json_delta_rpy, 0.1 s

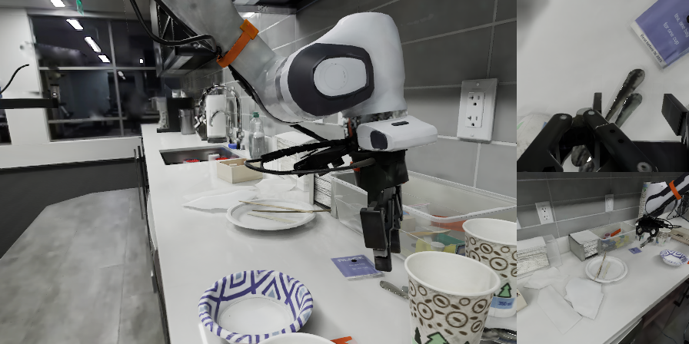R 588 -294 59, 4 -13 -99, 96 27 1, 62. Camera 142 -521 302, 63 74 -22, 76 -65 -4

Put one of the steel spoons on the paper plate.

{"arm": {"position": {"x": 0.2, "y": 0.0, "z": -6.0}}}
